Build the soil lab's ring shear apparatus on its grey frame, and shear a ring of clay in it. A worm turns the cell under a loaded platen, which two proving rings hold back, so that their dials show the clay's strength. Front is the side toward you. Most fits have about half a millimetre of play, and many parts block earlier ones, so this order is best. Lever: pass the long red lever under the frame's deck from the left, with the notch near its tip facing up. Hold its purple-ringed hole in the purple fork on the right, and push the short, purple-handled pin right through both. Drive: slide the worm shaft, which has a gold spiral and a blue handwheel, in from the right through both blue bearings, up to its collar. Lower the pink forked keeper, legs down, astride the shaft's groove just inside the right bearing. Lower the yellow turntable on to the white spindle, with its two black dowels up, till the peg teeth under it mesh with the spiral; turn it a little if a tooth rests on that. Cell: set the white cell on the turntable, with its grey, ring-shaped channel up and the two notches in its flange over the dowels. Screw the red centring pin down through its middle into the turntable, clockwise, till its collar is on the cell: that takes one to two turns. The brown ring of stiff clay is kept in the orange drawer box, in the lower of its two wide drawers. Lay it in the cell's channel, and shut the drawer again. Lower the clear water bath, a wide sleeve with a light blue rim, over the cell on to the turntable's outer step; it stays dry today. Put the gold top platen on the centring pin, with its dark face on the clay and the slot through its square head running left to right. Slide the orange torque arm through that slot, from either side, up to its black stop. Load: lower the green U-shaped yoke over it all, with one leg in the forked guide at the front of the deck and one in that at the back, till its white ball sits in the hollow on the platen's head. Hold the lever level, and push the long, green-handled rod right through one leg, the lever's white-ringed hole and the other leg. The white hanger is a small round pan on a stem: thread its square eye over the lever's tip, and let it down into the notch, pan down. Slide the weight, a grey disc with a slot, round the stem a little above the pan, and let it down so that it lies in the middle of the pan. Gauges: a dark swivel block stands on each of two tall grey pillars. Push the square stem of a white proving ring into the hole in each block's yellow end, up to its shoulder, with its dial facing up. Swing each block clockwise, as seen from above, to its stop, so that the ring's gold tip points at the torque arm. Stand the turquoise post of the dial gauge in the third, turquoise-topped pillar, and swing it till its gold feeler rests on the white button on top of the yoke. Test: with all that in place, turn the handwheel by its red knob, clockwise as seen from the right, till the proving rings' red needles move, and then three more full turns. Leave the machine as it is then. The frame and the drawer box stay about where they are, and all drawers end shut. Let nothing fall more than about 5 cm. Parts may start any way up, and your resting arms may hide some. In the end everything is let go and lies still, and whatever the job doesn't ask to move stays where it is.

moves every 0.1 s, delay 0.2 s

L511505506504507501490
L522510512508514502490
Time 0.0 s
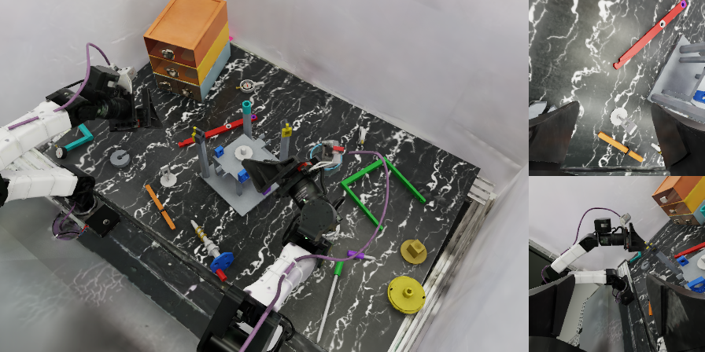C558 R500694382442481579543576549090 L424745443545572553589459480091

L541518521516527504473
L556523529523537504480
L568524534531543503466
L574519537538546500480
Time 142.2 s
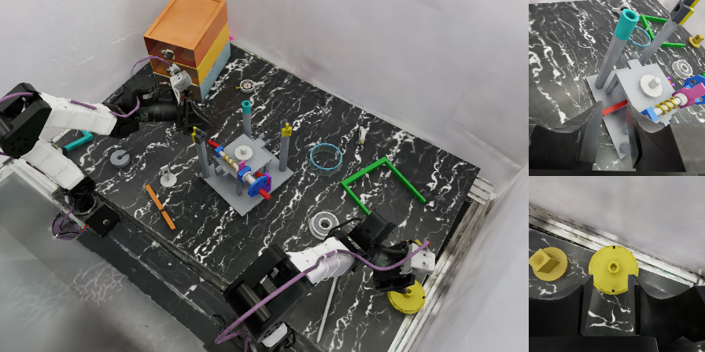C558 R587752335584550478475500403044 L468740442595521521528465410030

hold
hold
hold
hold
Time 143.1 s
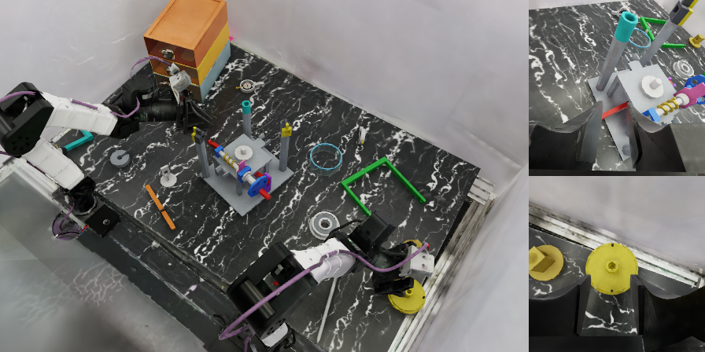C558 R587757334583551477474498403051 L468740443596520521527467409030

R517515503504498497500
R516509505504497496500
R514506505503497497500
R510501505502497497500
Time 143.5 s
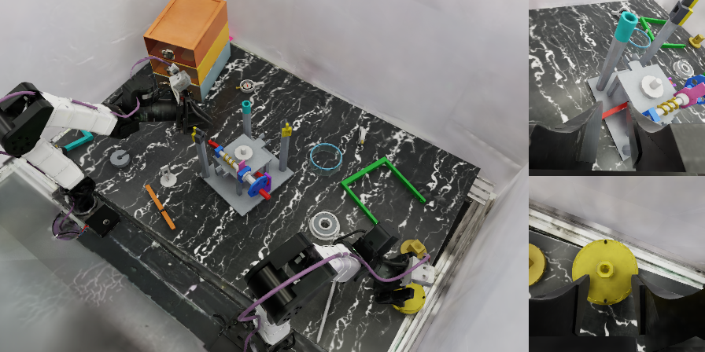C558 R590766332581553476473497404053 L468740443596520521527467409030

R508497504502498498500
R506497503
R504497502
R504497502
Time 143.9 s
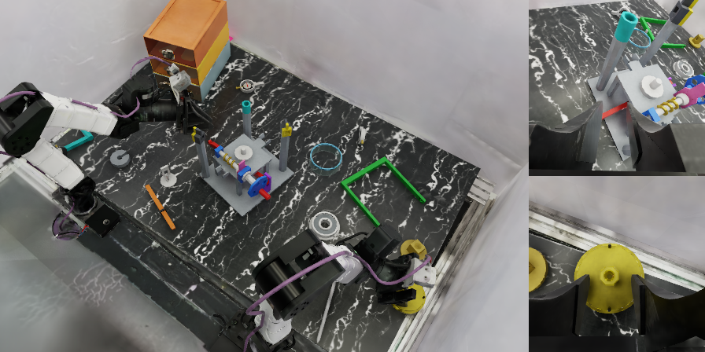C558 R592767333582552477474498404053 L468740443596520521527467409030

R504497502
R504497502501498499460
R503498502501499499460
R503498502501499499460
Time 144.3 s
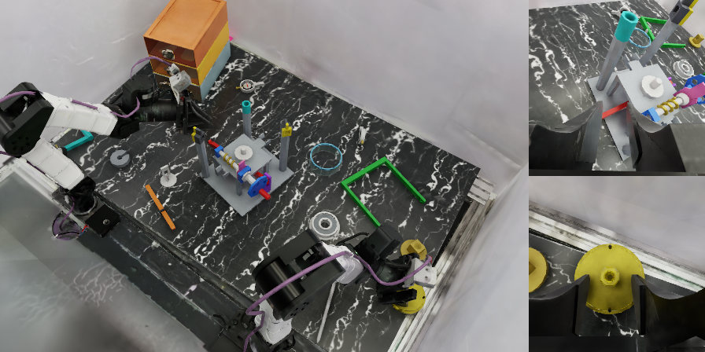C558 R592767333583552478474499403049 L468740443596520521527467410030

R501498501500500499480
R501498501500500499480
R501498501500500499480
R501490501
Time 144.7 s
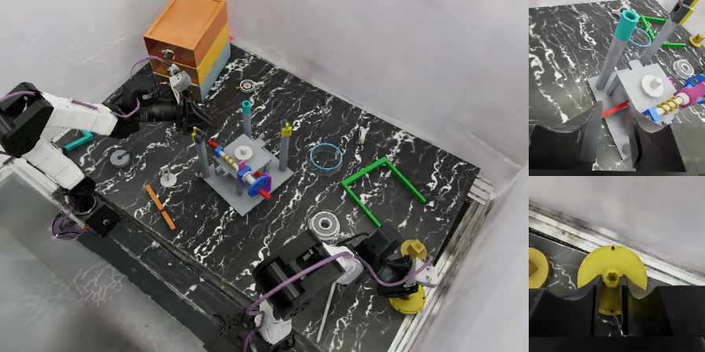C558 R592767333583552479476499403022 L468741443596520521527467410030

R501481501
R501475501
R501469501
R503471502
R504476503
R503484502
R503487502
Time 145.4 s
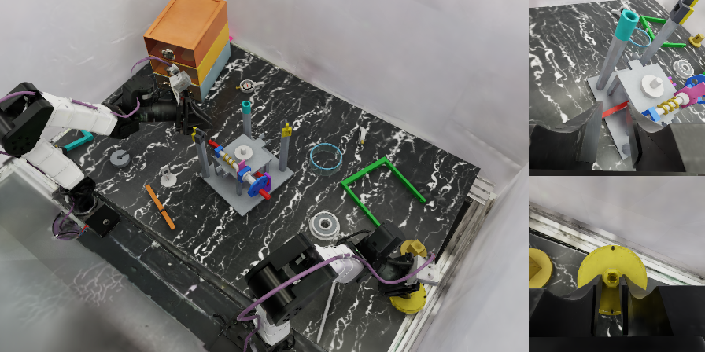C558 R592763333583552479476499403022 L468741443596520521527467410030

R504486503
R504485503
R505485503502500497490
R504488502502500497490
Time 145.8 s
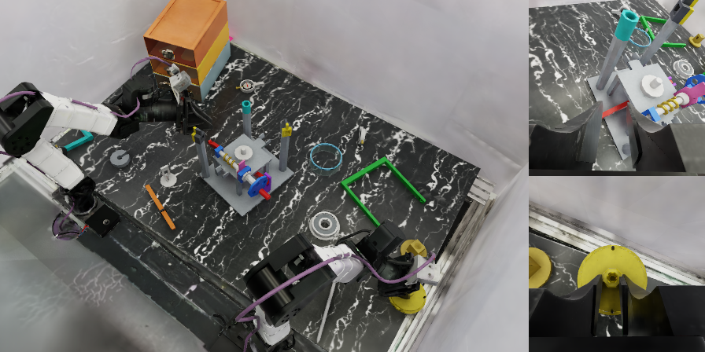C558 R592763333582553478476498403022 L468741443596520521527467410030

R502493501
hold
hold
hold
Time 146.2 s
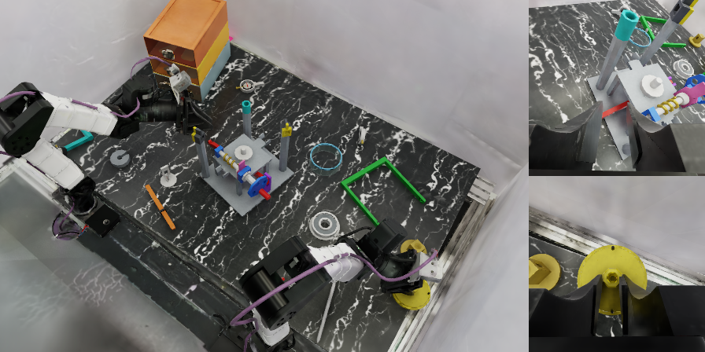C558 R593759334584551479476500403022 L468741443596520521527467410030

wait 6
R498497504500498501490 L490497510500495504500
R496493509500496501490 L480494520499489507500
R493489515501493501490 L467489531499482512500
R492483520502491500490 L460481540500477514500
R487477529503486500490 L463481536501479514500
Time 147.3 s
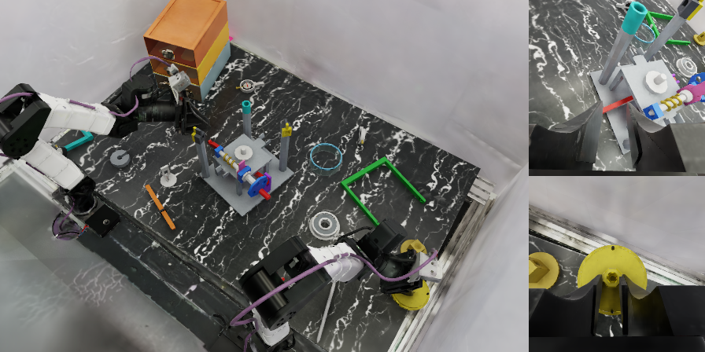C558 R592759334583552479476499403022 L465742444594525525533465412030

R482473538503481501490 L466489529500483514500
R471470550503473503490 L476501516499489512500
R462468559503468504490 L485504509499494509500
R452470564503463506490 L493500505501498505500
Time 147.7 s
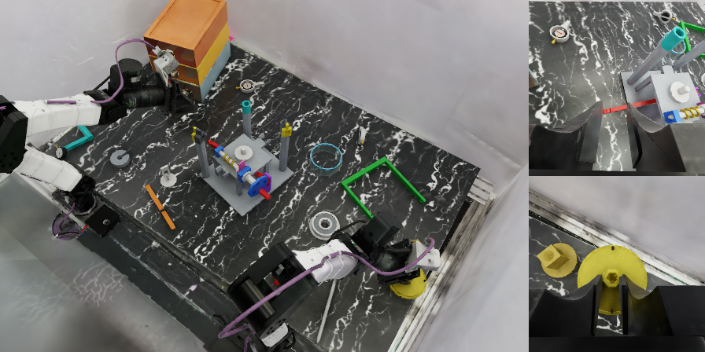C558 R589753341585552491488502401022 L455736454584534543553469421030

R446472565502460507490 L497493505503499502500
R442475562500459507490 L499489506504500500500
R439475560499458506490 L500487506505500500500
R436472558499459505490 L501487506505500499500
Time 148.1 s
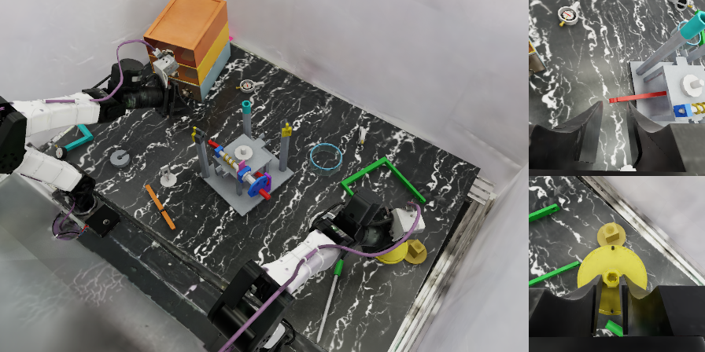C558 R577742359582554522522506403022 L452740454580541544557470424030

R434469555499459503490 L501490504504500499500
R434464551500459502490 L500495502
R433460547501460500490 L500498501
R433458543501460499490
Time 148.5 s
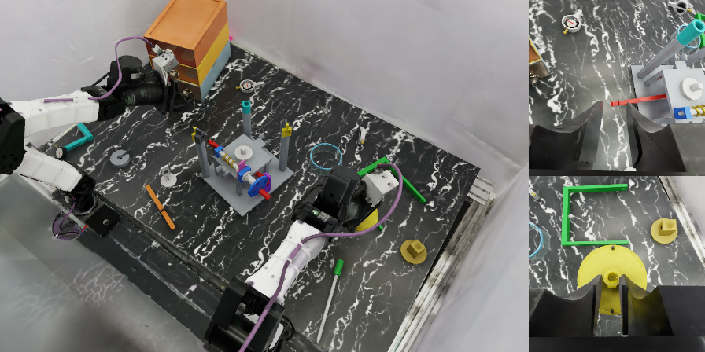C558 R559733376565556551558507419022 L453737456580539545557473422030

R431457542502460497490
R429459541502459496490
R428461542502459495490
R430472543502460495490
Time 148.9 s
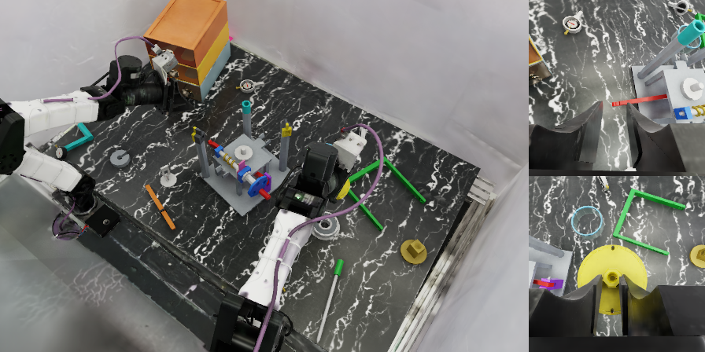C558 R541720389543554573584507446022 L452737456580539545557473422030

R433482546501461495490
R435498547500463496490
R436506548500465496490
R436515550501466497490
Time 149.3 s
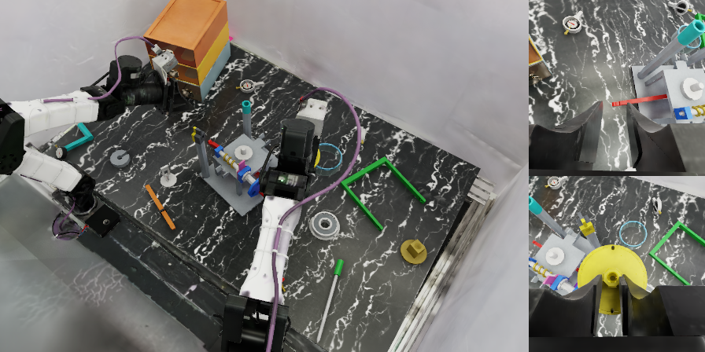C558 R522709401517550585598503479022 L452737456580539545557473422030

R436518552503466497490
R441521550504469498490
R445521546505472499490
R453518538506477500490
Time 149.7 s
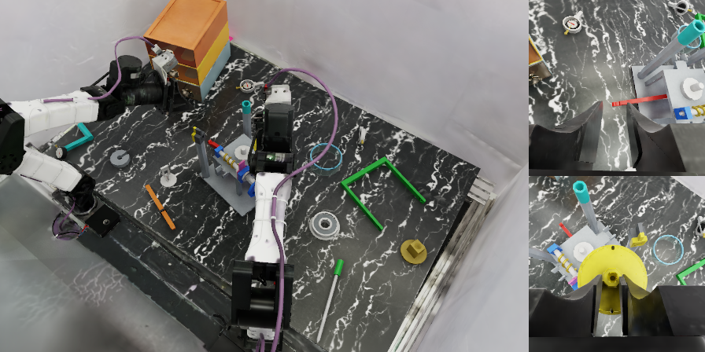C558 R505717414493555583600500509022 L452737456580539545557473422030

R458515532506480501490
R467512525507484502490
R473513521507487502490
R480511515507491502490
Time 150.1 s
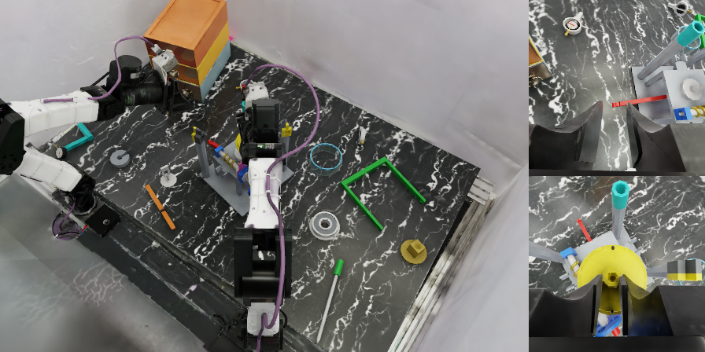C558 R495728422478557579596499528022 L453736456580539545557473422030

R483512511505493502490
R485515506503494502490
R486517504501494502490
R486517502501495502490
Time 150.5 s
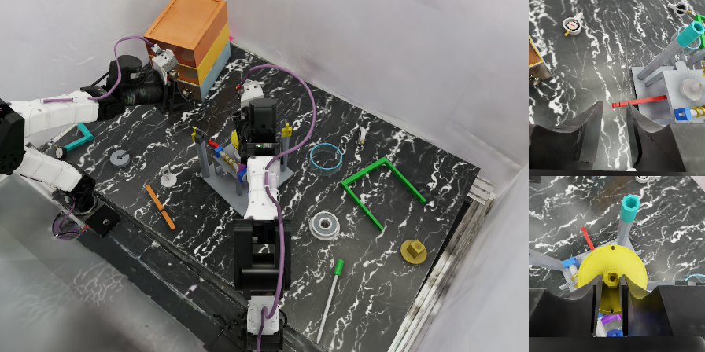C558 R492729426474553581595498532022 L453736456580539546557473422030

R486517502501495502490
R486515501500495502490
R486512501500495502490
R487510502500495502490
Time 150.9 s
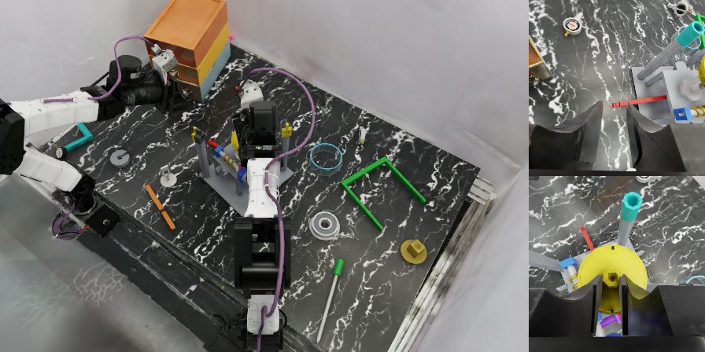C558 R492731426474553581594497533022 L453736456580539546557473422030

R487510502501495502490
R487510502500495502490
R488510501500496502490
R491507500500497502490
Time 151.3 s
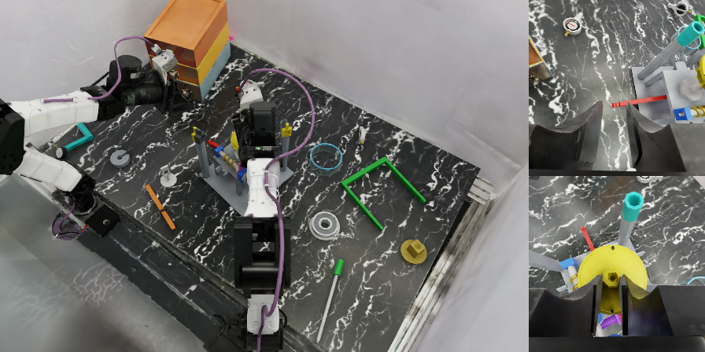C558 R491732427473552581594497534022 L453736456580539546557473422030

R496503499
hold
R501497501
R502497500
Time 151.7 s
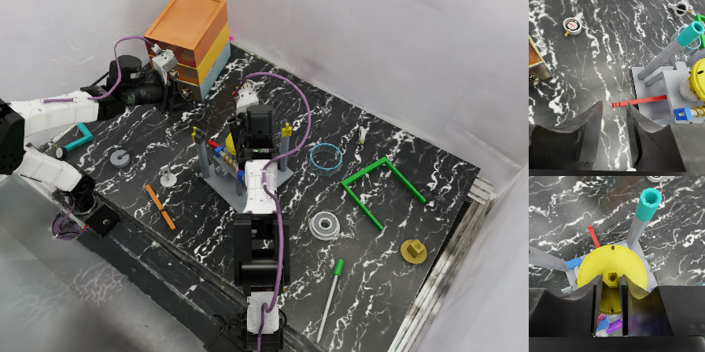C558 R488734427469552579593499537022 L453736456580539546557473422030

R502498500
R502499499
R502499500
R501499500
R501499499
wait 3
R500500499
R500501499
R500502499
R501503499
R501503499
R500503499
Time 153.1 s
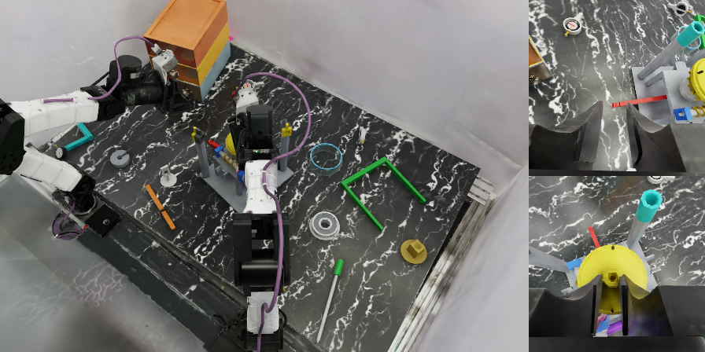C558 R488735427468552580593499537022 L453736456580539546557473422030

R500502500
R500504501
R501506501
R501507501
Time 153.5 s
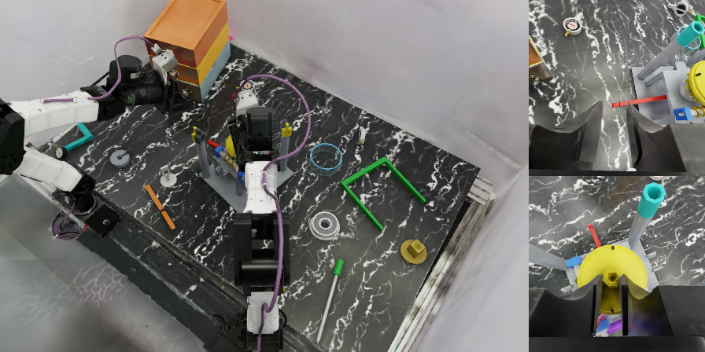C558 R488736426468552579593499537022 L453736456580539546557473422030

R500509501
R500511501
R500513500
R501513501
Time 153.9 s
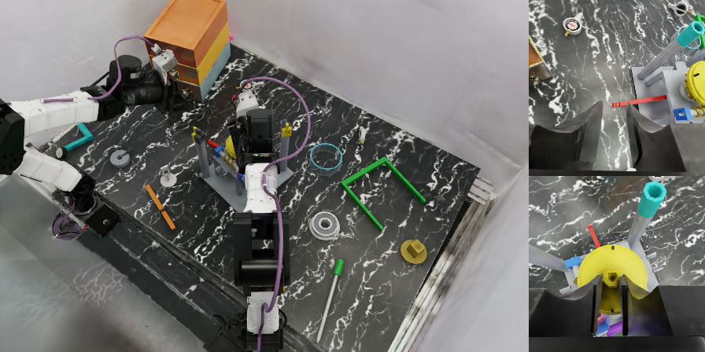C558 R488737426468551580593499537022 L453736456580539546557473422030

R501511501
R501510501
R501509501
R501509501
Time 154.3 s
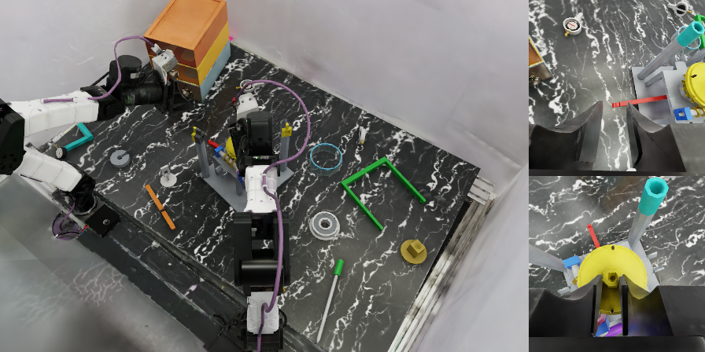C558 R488738426468550581593499537022 L453736456580539546557473422030

R501509501
R501509501
R501509501
R501506500
R501503500
hold
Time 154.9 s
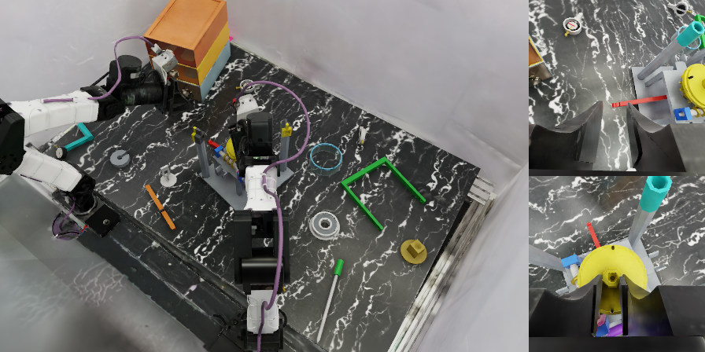C558 R488740426468551580593499537022 L453736456580539546557473422030

hold
R500501500499500499516
R500501500499500499516
R500501500499500499515
R501501500
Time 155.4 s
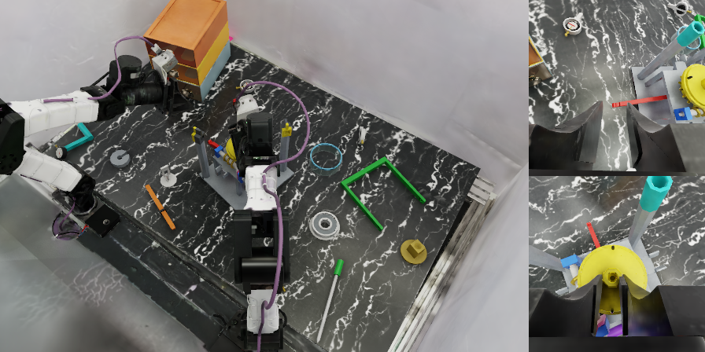C558 R488740427468551580593499537028 L453736456580539546557473422030

R501501499
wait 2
R502491495
R503482491
R504475489500500501500
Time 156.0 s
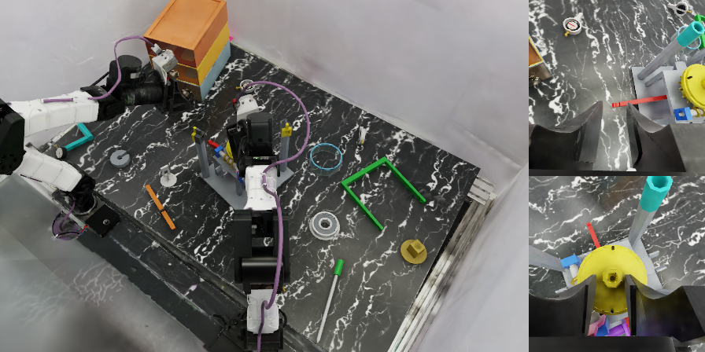C558 R488740427468551580593499537037 L453736456580539546557473422030

R504468487
R503468490
R503470495504500500500
R503475498504500500500
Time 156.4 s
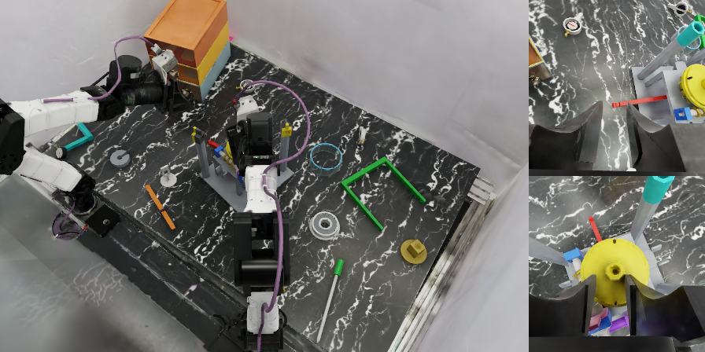C558 R488739424468554578593501537037 L453736456580539546557473422030

R503480498503500500500
R503481498503500500500
R503479499504500500500
R503480500504500500500
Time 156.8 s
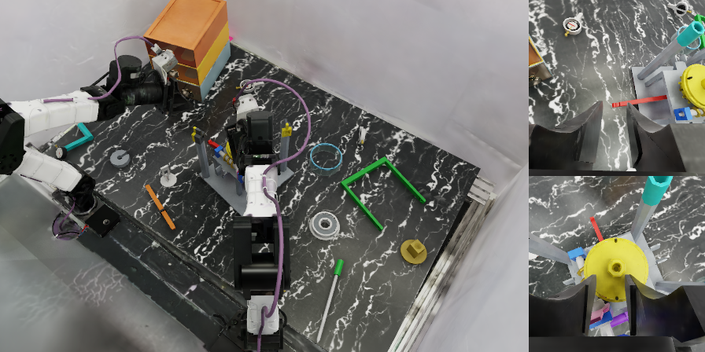C558 R488738423468554578593501537037 L453736456580539546557473422030

R502484501504499500500
R500492501
hold
R498505499
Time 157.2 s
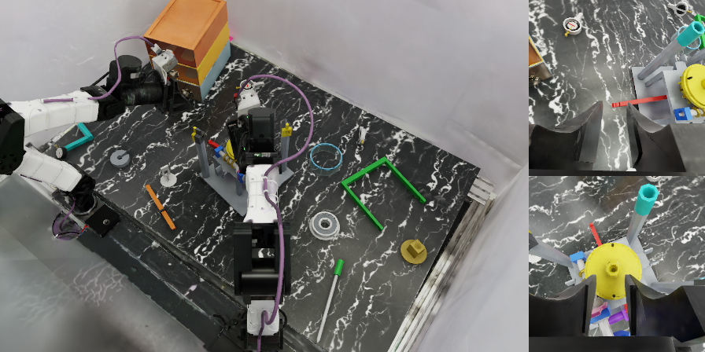C558 R489732423469551580593499536037 L453736456580539546557473422030

R498505499
R499505499
R499505500
R499505500
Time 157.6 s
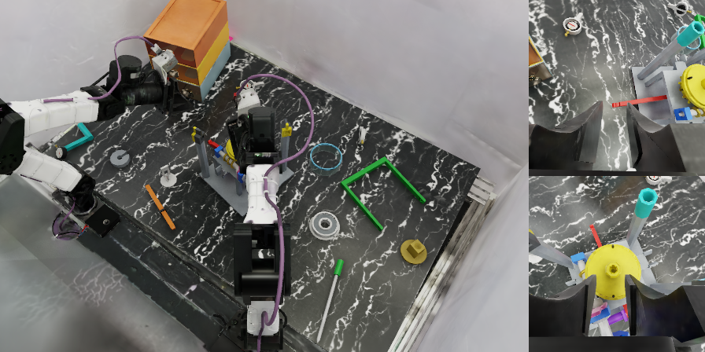C558 R489731423468551580593499537037 L453736456580539546557473422030

R500505500
R500505500
R500505500
R500505500
R508501491498500500500
R515498483497499499500
R525497472496498499508
R530493463496498498508
R527491460497497498506
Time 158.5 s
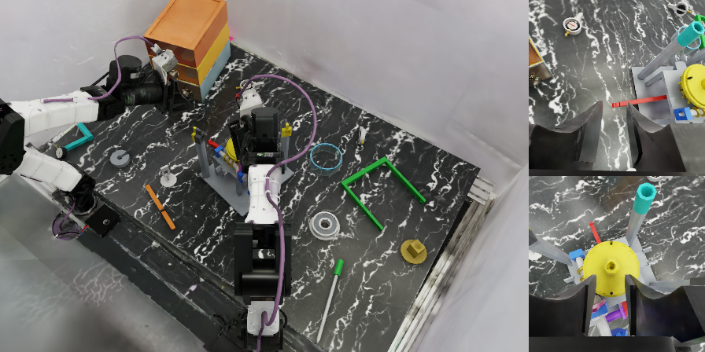C558 R492732422468552579593499538037 L453736456580539546557473422030

R524496459496496498508
R523505459495496499507
R523513459494496500506
R524520460495497500510
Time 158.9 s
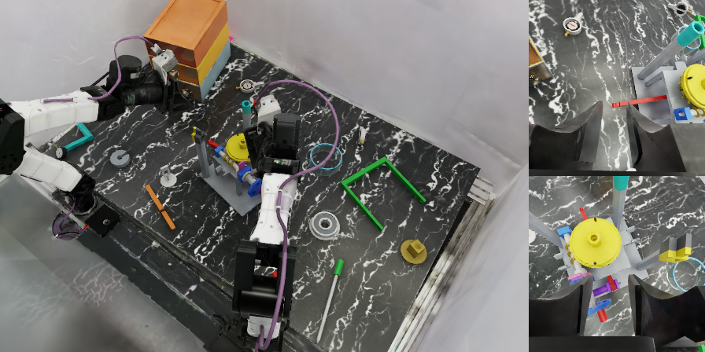C558 R502728413469554579593498537048 L453736456580539546557473422030

R523521462496497500510
R523522463497497500507
R514516473498496501500
R514518475500496501513
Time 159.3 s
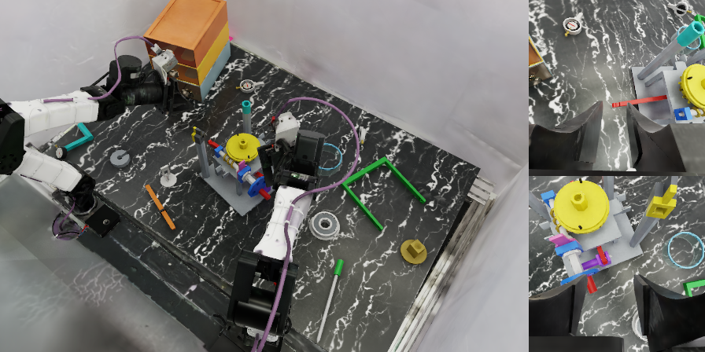C558 R512733403470557576593499537060 L453736456580539546557473422030

R513521475501495501513
R518527471501496501510
R516520478502497501500
R516517481505495500516
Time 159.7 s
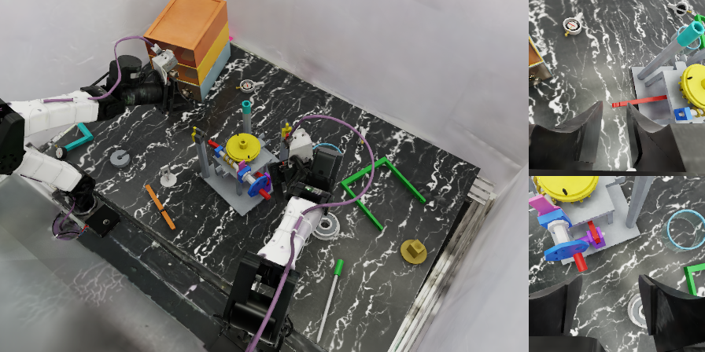C558 R519740395470559575593501537072 L453736456580539546557473422030

R516516482508492500516
R518519481508492500512
R523522481508493501500
R523522484507493502500
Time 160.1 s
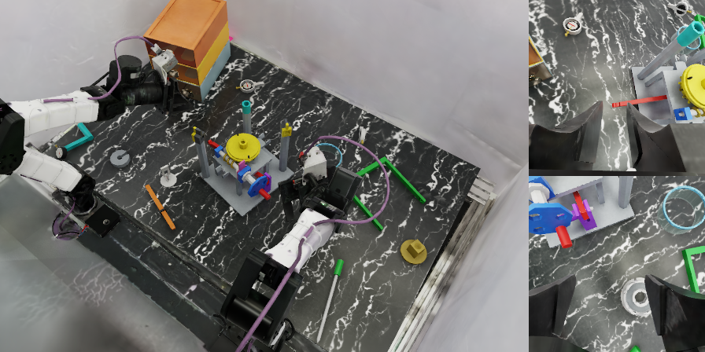C558 R527746389469558576593501537089 L453736456580539546557473422030

R522522485507493503500
R519521487505495503500
R512517489504496502500
R507514492502497502500
